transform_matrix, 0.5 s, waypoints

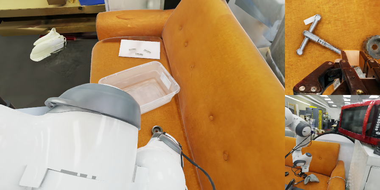R 464 14 96, 2 34 -94, 98 -19 -5, 25. Camera 360 -199 984, 7 60 -79, 99 -12 0
matrix: 0.195 0.981 0.022 0.464 0.921 -0.191 0.339 0.014 0.337 -0.045 -0.940 0.096; gripper: 0.025

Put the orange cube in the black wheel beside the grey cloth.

matrix: 0.336 0.941 0.040 0.525 0.878 -0.328 0.349 0.014 0.341 -0.082 -0.936 0.089; gripper: 0.000
